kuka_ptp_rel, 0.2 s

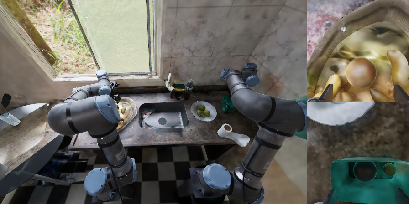R joints -111 -123 -73 -82 88 -103, 573 -682 252, -15 2 -99, 98 -14 -15, 88. L joints -73 -109 -99 -62 90 31, 597 350 236, 0 0 -100, -26 -97 0, 88. Camera -100 15 1060, 64 -2 -77, -3 -100 -1

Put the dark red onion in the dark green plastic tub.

R: PTP_REL {A1 0.00, A2 0.15, A3 0.56, A4 -0.71, A5 0.00, A6 0.00}
R: GRIP(87.2)
